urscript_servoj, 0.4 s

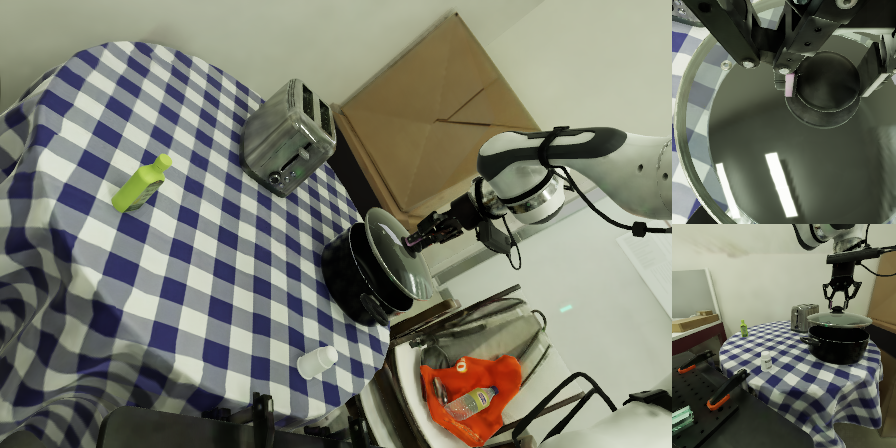R joints -12 26 -14 -107 8 132 -42, 578 -268 206, -1 0 -100, 23 -97 -1, 48. Camera -6 493 533, 65 -62 -44, -14 -66 73
servoj([-0.2070, 0.4560, -0.2492, -1.8619, 0.1328, 2.3107, -0.7402])
rq_move(115)

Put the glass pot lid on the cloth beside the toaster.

servoj([-0.0493, 0.3054, -0.2262, -2.0445, 0.0785, 2.3542, -0.5384])
rq_move(233)
